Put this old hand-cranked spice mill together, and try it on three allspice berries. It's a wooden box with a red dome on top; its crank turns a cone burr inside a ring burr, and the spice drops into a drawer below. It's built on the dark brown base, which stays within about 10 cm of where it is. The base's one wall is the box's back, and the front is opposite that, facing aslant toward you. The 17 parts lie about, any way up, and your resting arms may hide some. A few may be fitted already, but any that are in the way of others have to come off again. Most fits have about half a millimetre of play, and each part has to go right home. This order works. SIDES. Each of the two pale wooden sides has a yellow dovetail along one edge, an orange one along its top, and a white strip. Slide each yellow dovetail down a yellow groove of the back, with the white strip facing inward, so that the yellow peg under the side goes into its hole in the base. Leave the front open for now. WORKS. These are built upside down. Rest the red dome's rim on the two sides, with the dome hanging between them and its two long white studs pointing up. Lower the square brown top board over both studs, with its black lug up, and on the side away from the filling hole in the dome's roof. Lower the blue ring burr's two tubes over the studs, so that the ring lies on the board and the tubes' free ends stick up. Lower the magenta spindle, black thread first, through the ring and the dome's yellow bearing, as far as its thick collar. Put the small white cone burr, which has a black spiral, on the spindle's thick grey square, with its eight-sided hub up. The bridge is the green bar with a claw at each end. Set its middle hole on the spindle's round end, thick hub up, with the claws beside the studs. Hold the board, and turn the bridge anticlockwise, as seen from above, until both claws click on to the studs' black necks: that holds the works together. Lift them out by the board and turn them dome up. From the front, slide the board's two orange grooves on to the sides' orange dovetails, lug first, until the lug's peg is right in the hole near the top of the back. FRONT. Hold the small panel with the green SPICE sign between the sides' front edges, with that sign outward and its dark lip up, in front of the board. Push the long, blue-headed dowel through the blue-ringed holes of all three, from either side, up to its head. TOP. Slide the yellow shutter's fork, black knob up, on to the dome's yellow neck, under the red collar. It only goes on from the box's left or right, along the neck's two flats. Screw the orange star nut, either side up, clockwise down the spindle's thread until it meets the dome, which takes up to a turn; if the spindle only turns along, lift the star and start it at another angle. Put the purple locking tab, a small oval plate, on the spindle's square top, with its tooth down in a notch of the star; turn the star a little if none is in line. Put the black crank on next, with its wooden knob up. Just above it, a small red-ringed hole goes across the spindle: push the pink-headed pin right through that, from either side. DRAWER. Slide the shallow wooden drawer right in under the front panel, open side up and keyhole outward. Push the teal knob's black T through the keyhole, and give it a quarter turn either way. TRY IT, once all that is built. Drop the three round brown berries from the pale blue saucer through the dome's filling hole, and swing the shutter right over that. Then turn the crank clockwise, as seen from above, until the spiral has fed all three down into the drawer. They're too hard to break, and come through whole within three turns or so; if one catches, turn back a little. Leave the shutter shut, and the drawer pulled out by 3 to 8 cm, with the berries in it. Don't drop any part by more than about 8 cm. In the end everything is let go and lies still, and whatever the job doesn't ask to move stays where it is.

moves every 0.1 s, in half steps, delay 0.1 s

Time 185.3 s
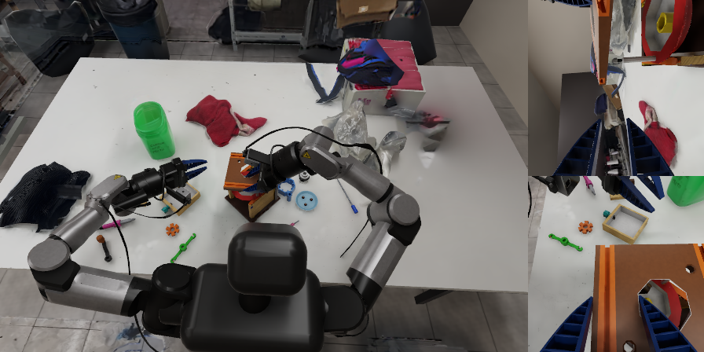C556 R488707382431572507511501599049e586674340 L453707403582521553484598486027e378675305

R494504506
R494506506501498502490
R494504506
R493504504
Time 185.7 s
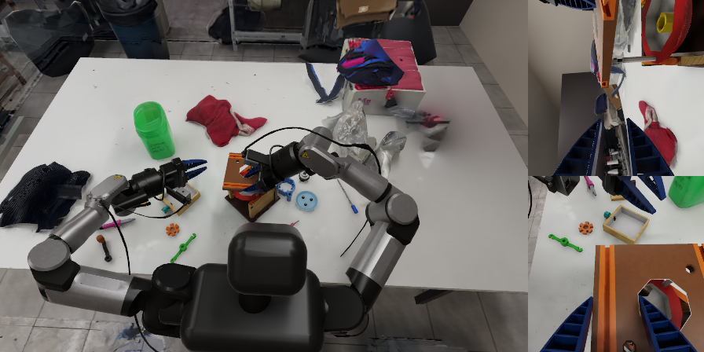C556 R487709383430571507510500600049e586675341 L453707403582521553484598486027e378675305

R495502503
R496500502
hold
hold
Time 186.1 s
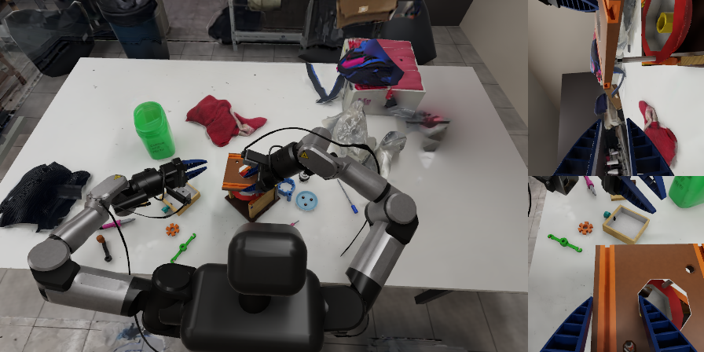C556 R486709383430571506510500600049e586675341 L453707403582521553484598486027e378675305

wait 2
R498500501
R499500503
R500504500
R500508500
R500510500
R503510501
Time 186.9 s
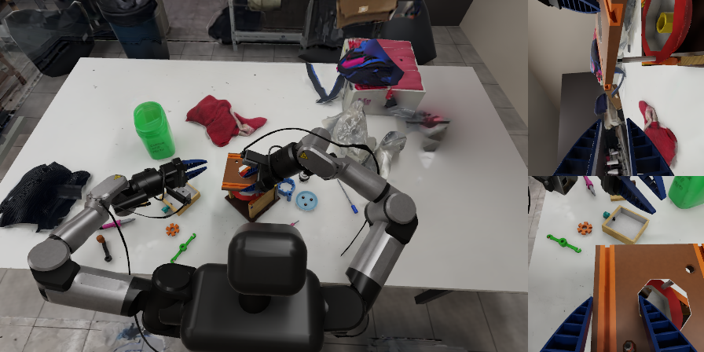C556 R486710383430571507510500600049e586676341 L453707403582521553484598486027e378675305

R502510499
R502512499
R500512500
R500510500
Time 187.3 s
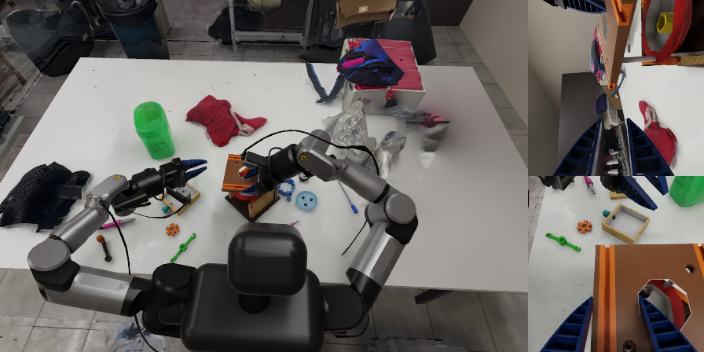C556 R486712383430571507510500600049e586676341 L453707403582521553484598486027e378675305

R502510499
R502510499
R503510501
R501510502
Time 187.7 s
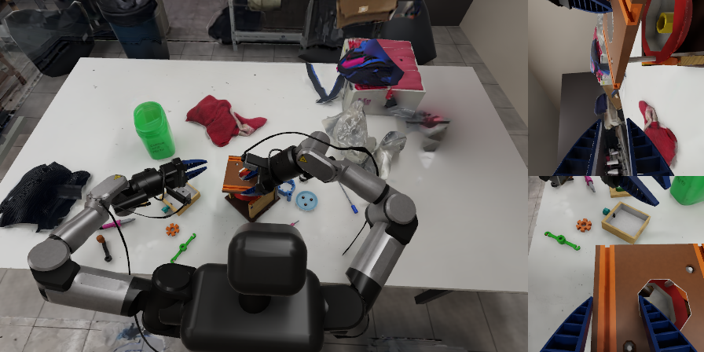C556 R486714383430571507510500600049e586677341 L453707403582521553484598486027e378675305

R500512500
R502512499
R502510499
R503510501
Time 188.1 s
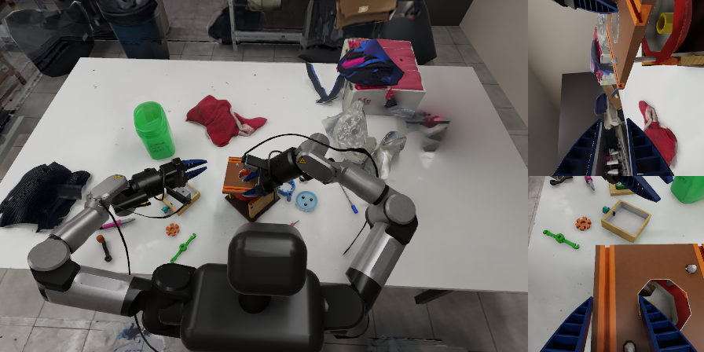C556 R486716383430571507510500600049e587678341 L453707403582521553484598486027e378675305

R502510499
R502510499
R500510500
R501510502
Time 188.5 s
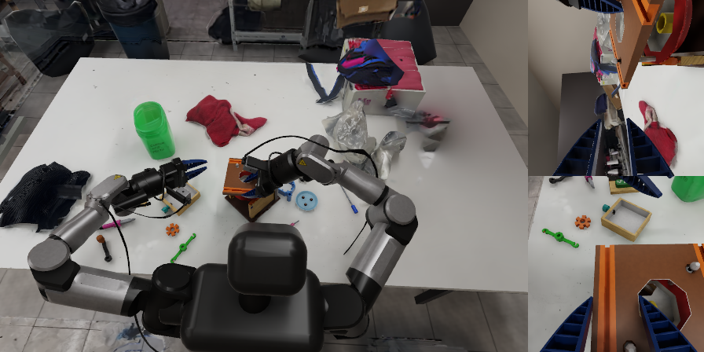C556 R486717383430571507510500600049e587679341 L453707403582521553484598486027e378675305

R502512499
R502512499
R502512499
R500510500
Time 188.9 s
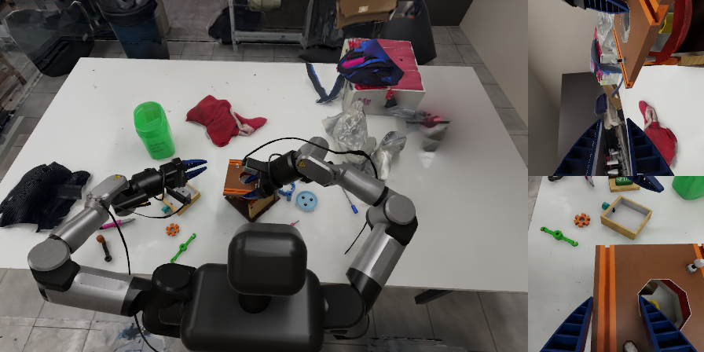C556 R486719383430571507510500600049e587680341 L453707403582521553484598486027e378675305

R500510500
R502510499
R502510499
R502510499
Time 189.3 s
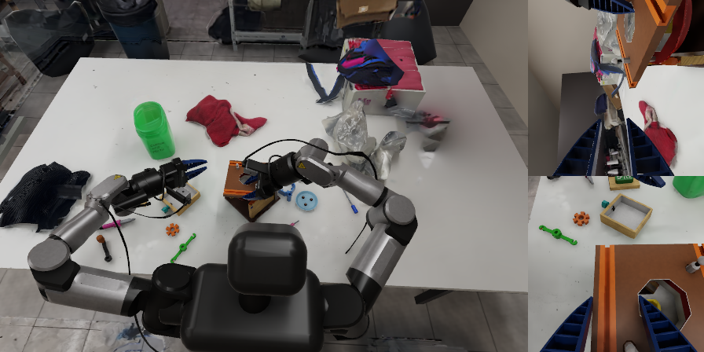C556 R486721383430571507510500600049e588681341 L453707403582521553484598486027e378675305

R500510500
R500510500
R502510499
R502512499
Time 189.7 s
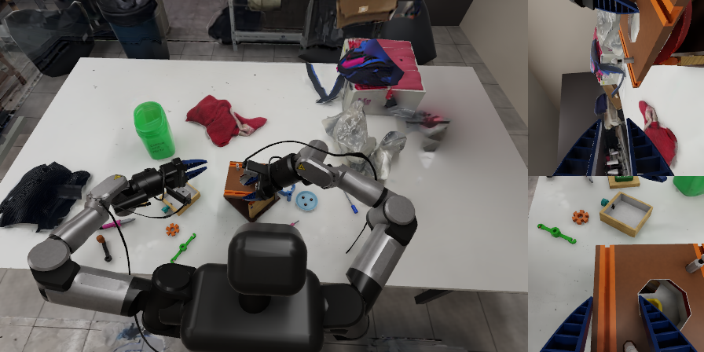C556 R486723383430571507510500600049e588681341 L453707403582521553484598486027e378675305

R502512499
R500510500
R500510500
R502510499
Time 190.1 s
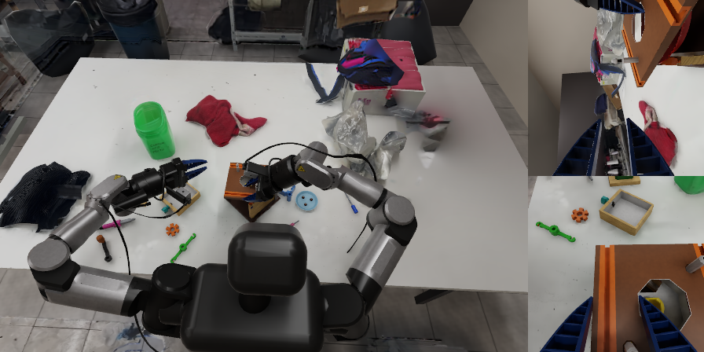C556 R486725383430571507510500600049e588682341 L453707403582521553484598486027e378675305

R502512499
R500510500
R500510500
R499510498
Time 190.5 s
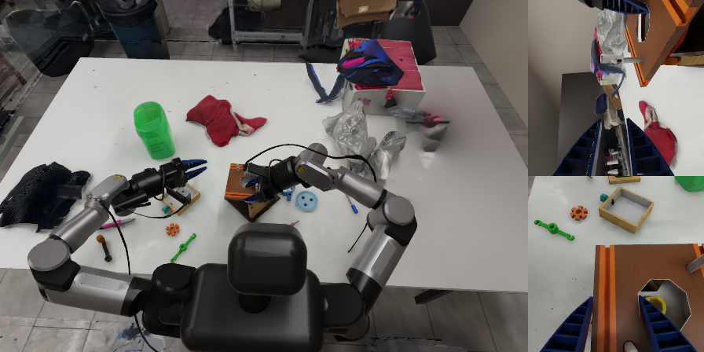C556 R486726384430571507510500600049e588683341 L453707403582521553484598486027e378675305

R501512497
R501512497e501516502
R499512498e501516502
R498508496
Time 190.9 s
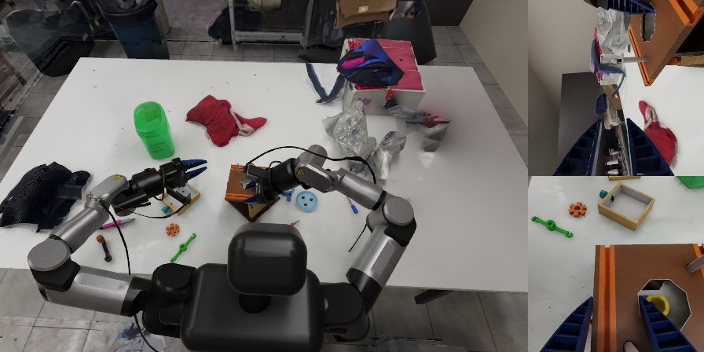C556 R486729384430571507510500600049e589685341 L453707403582521553484598486027e378675305

hold
hold
hold
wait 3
R500502500500498500514
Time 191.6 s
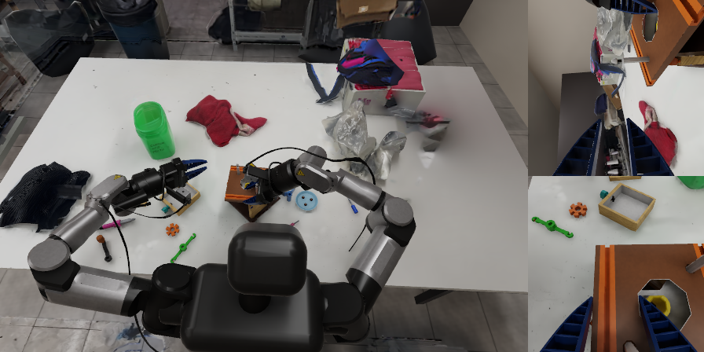C556 R486729383430571507510500600049e589686341 L453707403582521553484598486027e378675305

R500500500500498500510
R500500500500500500508
hold
hold
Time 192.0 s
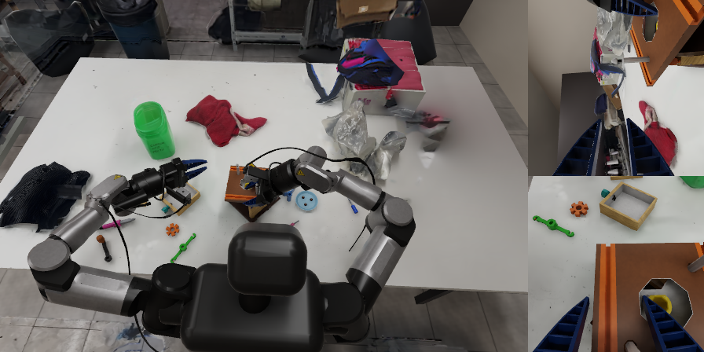C556 R486730383430571506509500600058e589686341 L453707403582521553484598486027e378675305

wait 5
R522478502501502502500
R544458502502504504500
R560446511507508510500
R563448516511512517500
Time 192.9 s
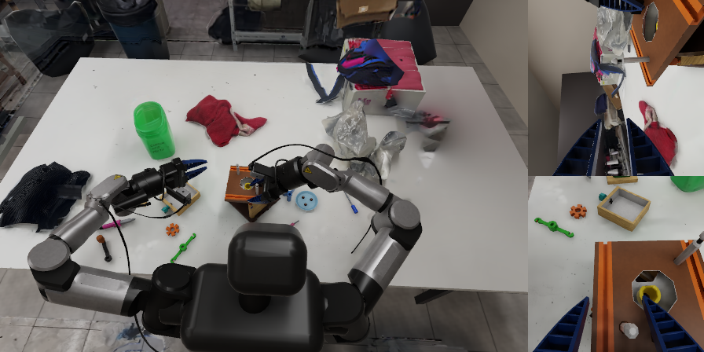C556 R492724384428569509511498599058e593684338 L453707403582521553484598486027e378675305

R550466517510514515539
R532482510506510511539
R524488507505506509526
R524488510505508509507
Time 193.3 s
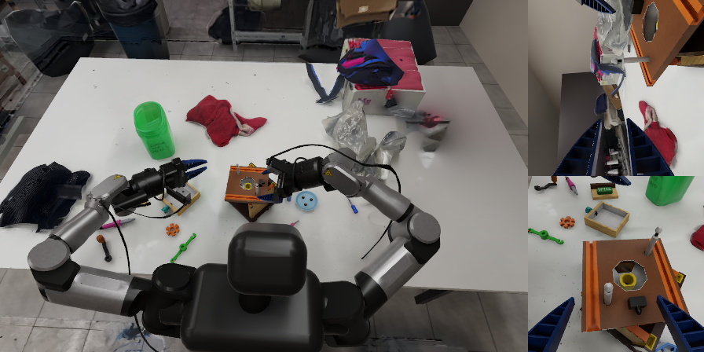C556 R501717387423561519519493598093e602684330 L453707403582521553484598486027e378675305

R525488509505508509500
R519490506504506507500
R520492508504506507500
R523490508505508509500e519514476
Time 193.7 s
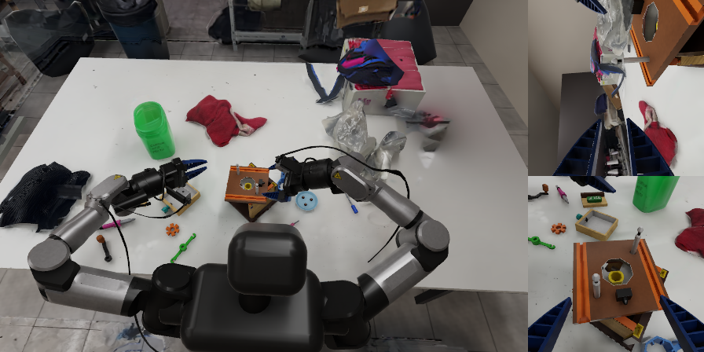C556 R505715390421556526524490596096e607684325 L453707403582521553484598486027e378675305

R526490511505508509500e520516474
R524492510506508511500
R524490510506508511500
R519496506504506507500
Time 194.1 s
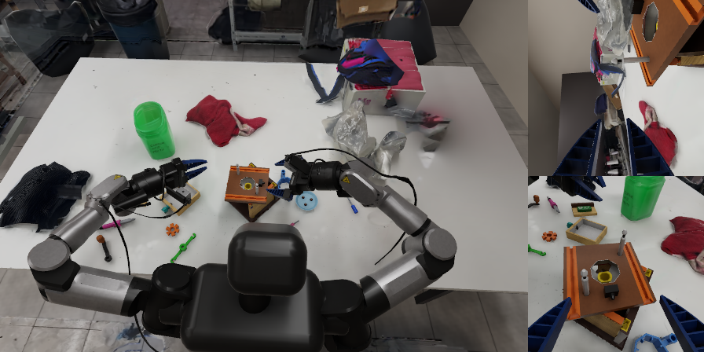C556 R510712392419549533531488594096e610686320 L453707403582521553484598486027e378675305

R521496509503508505500
R524496510504508507500
R525496514505508509500
R525500514505508509500
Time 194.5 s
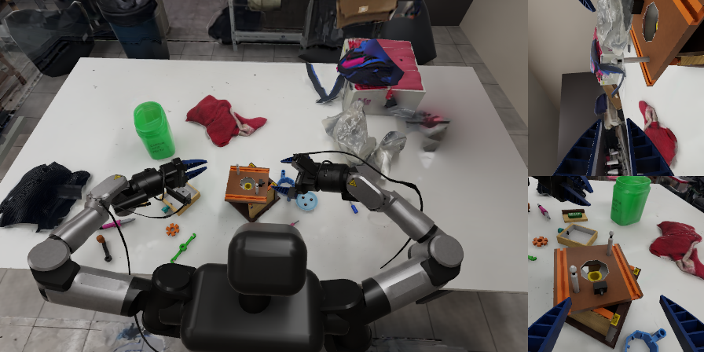C556 R515711395419543539536486592096e613687315 L453707403582521553484598486027e378675305

R526498511504508507500
R525498509504508507500
R523502513503508505500
R524508515500508504500
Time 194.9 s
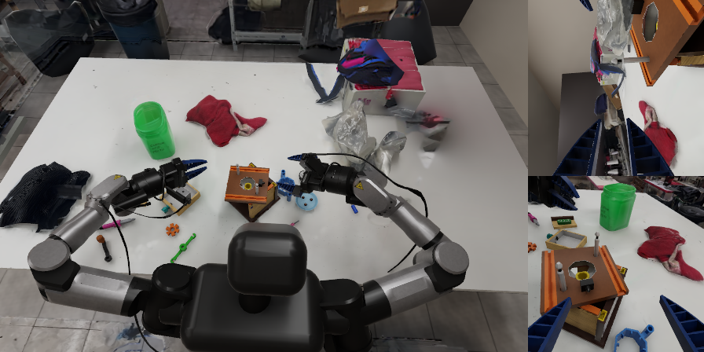C556 R520710398419538545542484589096e615687311 L453707403582521553484598486027e378675305

R524506515500508504500
R526506515500508504500
R526508515500506504500e504516491
R525508516501508506500e504518491
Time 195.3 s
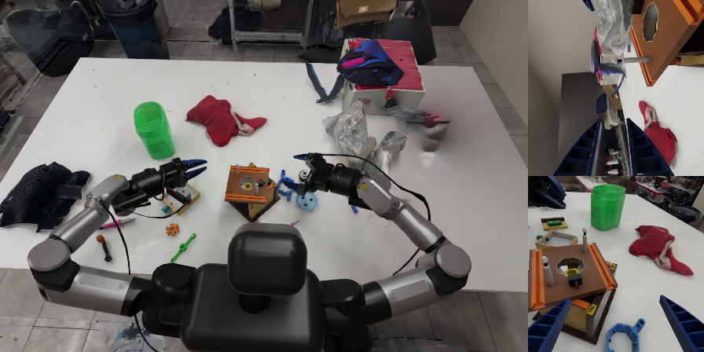C556 R524711401420535549547485587096e616688309 L453707403582521553484598486027e378675305

R522506516501508506500
R521512514498506501500
R521514514496506497500
R519516515495506498500
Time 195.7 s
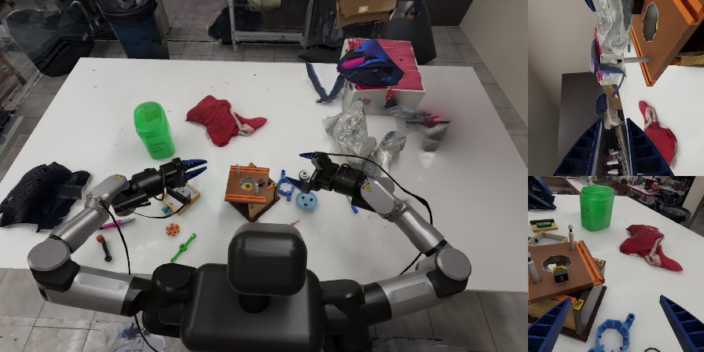C556 R529713404422533553552485584096e617690308 L453707403582521553484598486027e378675305

R519516515495504498500
R520518517496504497500
R519516515496506497500
R516514512496504497500
